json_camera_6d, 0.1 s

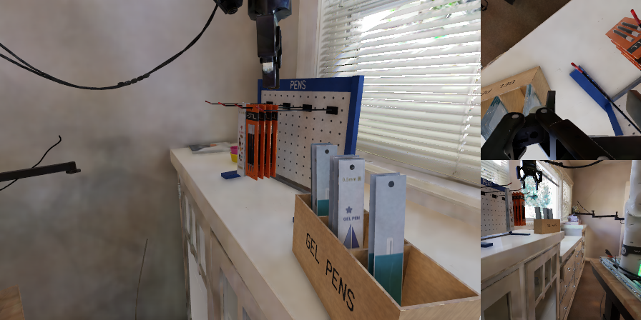R 56 -135 471, 5 98 21, 23 -21 95, 70. Camera 272, 0 -96 -27
{"arm": {"position": [0.056, -0.135, 0.471], "rotation": [-0.972, -0.005, 0.237, 0.232, -0.215, 0.949], "gripper": 0.070}}

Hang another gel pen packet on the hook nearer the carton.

{"arm": {"position": [0.071, -0.122, 0.428], "rotation": [-0.881, -0.044, 0.470, 0.469, -0.193, 0.861], "gripper": 0.070}}
